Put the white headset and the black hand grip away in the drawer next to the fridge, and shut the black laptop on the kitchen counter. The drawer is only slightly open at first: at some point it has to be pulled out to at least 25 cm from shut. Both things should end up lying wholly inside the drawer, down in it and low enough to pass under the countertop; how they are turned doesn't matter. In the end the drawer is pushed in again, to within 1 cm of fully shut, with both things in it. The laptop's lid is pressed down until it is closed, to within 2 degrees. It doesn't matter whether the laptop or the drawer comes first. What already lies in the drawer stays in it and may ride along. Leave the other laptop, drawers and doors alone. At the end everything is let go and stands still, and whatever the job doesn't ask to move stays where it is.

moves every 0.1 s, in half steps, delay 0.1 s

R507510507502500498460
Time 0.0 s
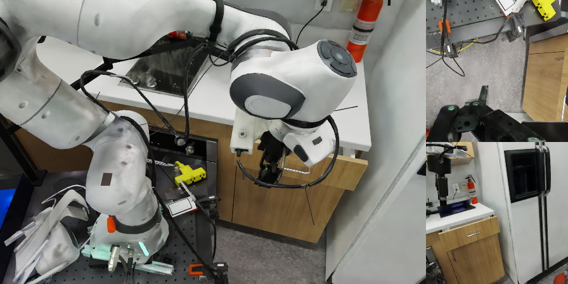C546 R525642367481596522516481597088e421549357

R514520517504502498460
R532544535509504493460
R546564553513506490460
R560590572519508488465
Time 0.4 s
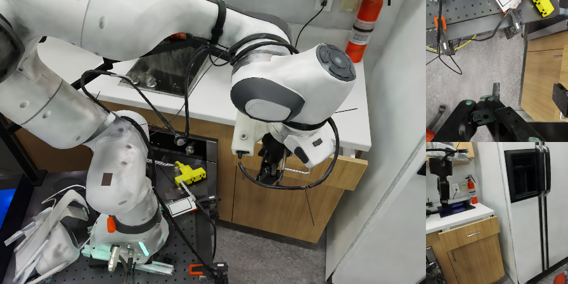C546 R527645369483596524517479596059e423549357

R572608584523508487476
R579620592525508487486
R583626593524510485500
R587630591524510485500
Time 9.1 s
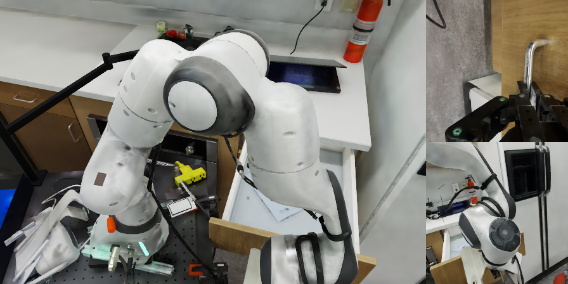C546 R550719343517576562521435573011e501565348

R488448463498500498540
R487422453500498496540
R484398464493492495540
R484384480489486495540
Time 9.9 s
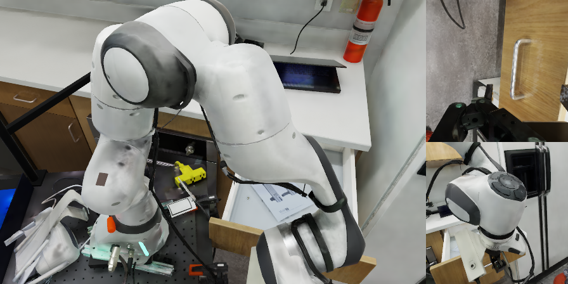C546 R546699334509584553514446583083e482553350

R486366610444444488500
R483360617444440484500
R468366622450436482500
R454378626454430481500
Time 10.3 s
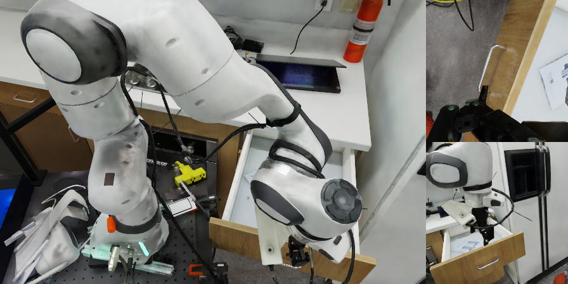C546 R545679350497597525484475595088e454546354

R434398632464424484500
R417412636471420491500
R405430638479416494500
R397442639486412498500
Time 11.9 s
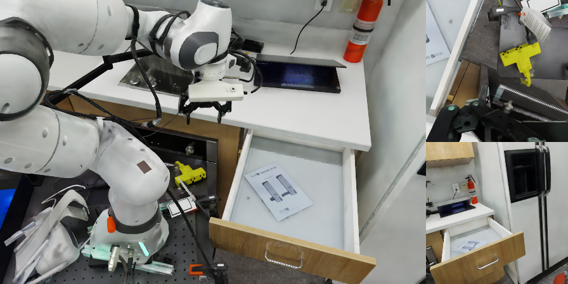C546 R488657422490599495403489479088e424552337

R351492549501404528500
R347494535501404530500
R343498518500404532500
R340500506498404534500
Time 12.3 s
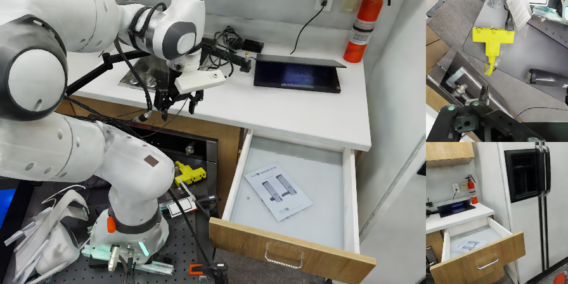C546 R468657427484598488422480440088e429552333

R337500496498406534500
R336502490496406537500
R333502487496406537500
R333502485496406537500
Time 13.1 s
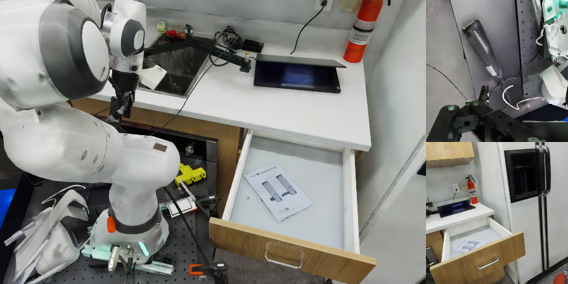C546 R426660421481592467500466406088e440550333

R367526443491410529500
R377534427491410525500
R392550404490410521500
R405564386492410519500
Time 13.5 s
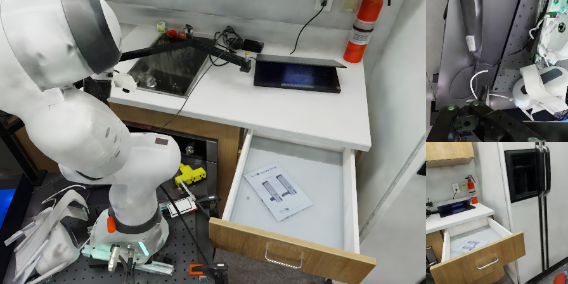C546 R409665410492589455544463418088e443548338

R420570380494418517500
R434574383498424514500
R449560407498438514500
R458546428498452514500
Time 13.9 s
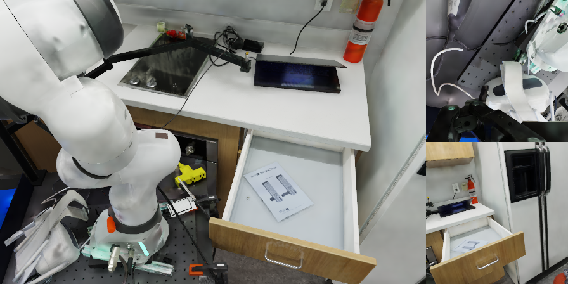C546 R401673395506588452568461438088e444548339

R465528458498468514500
R469516477498480514500
R473510489496488515500
R473506493496490515500
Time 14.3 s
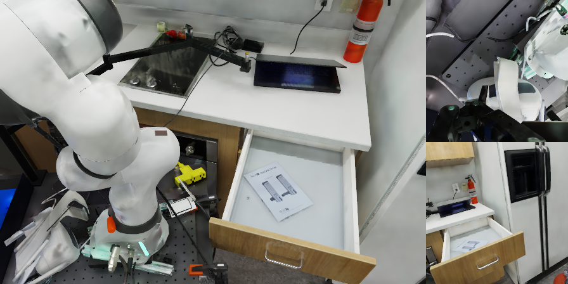C546 R400677389513588454576462448088e445548338

R473506493496492515500
R473506493496492515500
R479504492497492512500
R485504494499494508500
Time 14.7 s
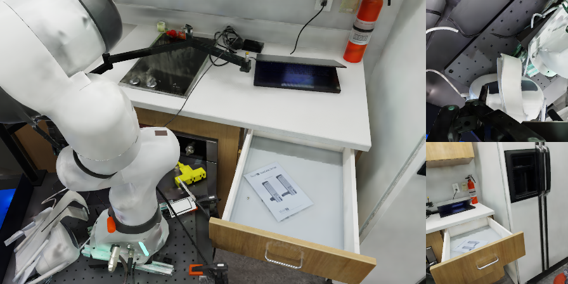C546 R398678388510588453578464449088e444548339

R492502497498496504500
hold
hold
hold
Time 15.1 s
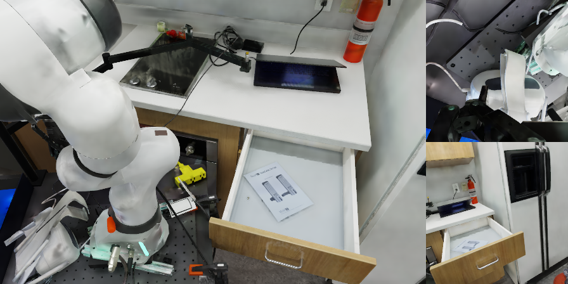C546 R397678388509588453581466452088e444547339

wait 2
R499508492
R498518484500502502500
R496544466499502506500
R499566452497504510500
R502578443497502508500
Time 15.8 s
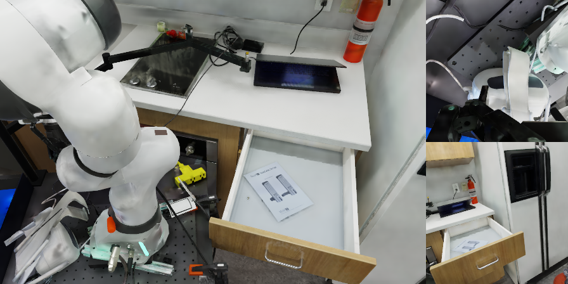C546 R395681385506588452581468451088e444547340

R505580441497502506500
R504572447
R503566451
R499560458
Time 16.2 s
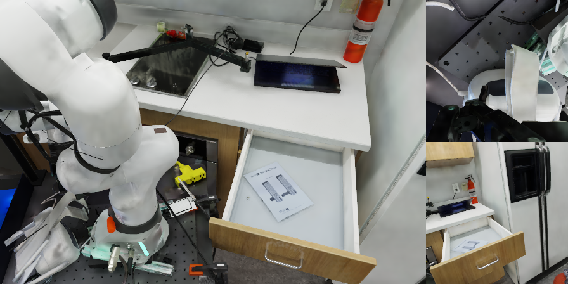C546 R395693376502587452581470450088e442546346

R499556458
R498550462
R498544466
R499530476
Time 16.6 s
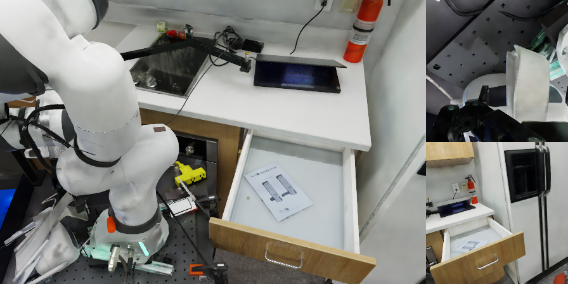C546 R394700372502588452581471450088e439546352

R500518484
R501508492
R500504496
hold
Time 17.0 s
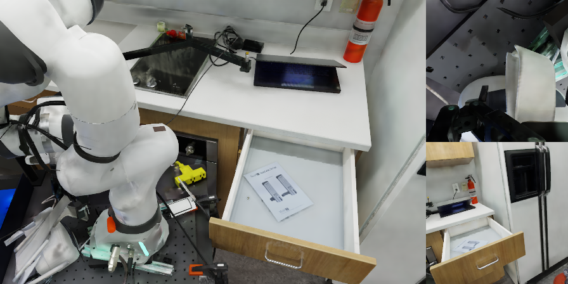C546 R395703370502587451581470450088e436546356

hold
hold
R500500498500500502460
R500500498500500500460
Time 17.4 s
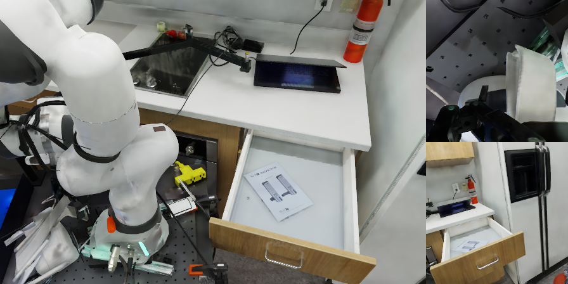C546 R394703369502587451581470450086e436546357

R502500500500500500460
R502500500500500500460
R502500500500500500460
R502500502500500500460
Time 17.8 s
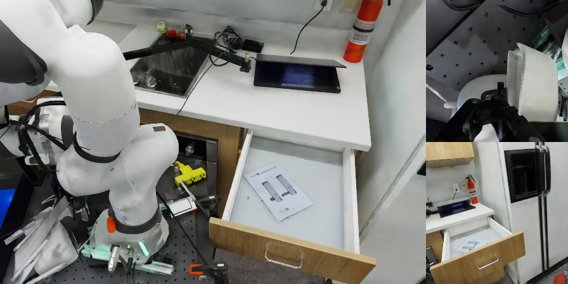C546 R395703369502587450582470451046e436546356

R499500506500500500460
R498500504500500500460
R498500504500500500460
R498500504
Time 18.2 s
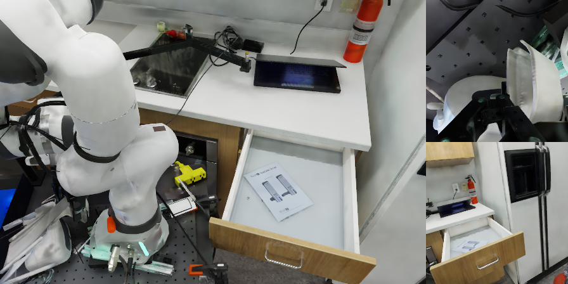C546 R395703369502587450582470451045e436546356

R498500504
R498500504
R498500504
R503488512
R508478519
R513466527
R518452532
R519440540502504498490
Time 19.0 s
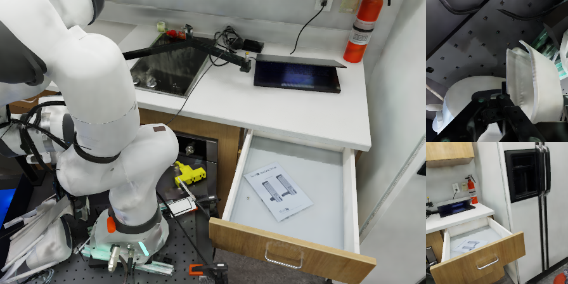C546 R395702371502587451581470450044e437546355

R521430544504506496460
R516422555511516487460
R511418565518526478460
R506416574525534471490
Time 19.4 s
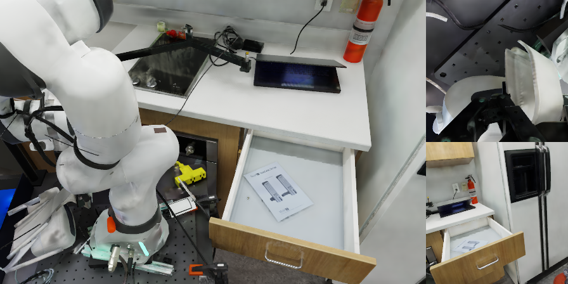C546 R397696378501589454579471446043e441546348

R507414578527538469490
R509408581528542467490
R514402587526542465490e489534401
R522386590523538469490e482534413
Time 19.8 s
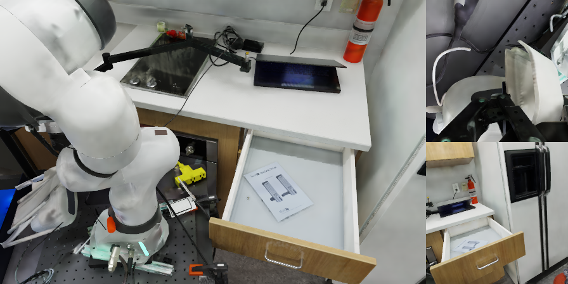C546 R396687391505594466564470429043e443548337

R529374593517534474490
R534366589512530479490
R538364582508526481490
R531384563504520485490
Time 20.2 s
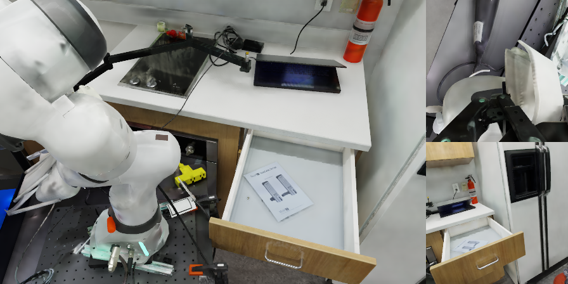C546 R399672406511596473550472418043e440551330

R525404545501516488490
R518434520499512490490
R512456503499508492490
R509470493497506492490
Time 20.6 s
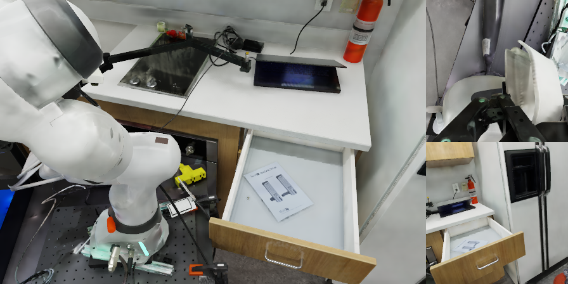C546 R402662414512596475544472415043e439551330

R509474491497506492490
R509474491497506494490
R507474491499504494490
R507476493499504494490
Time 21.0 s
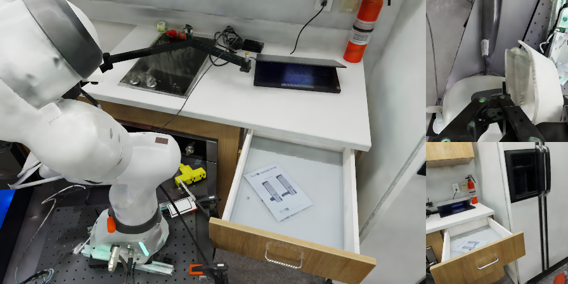C546 R402661414513596474543471414043e439551330

R506482495
R506490497
R504498498
hold
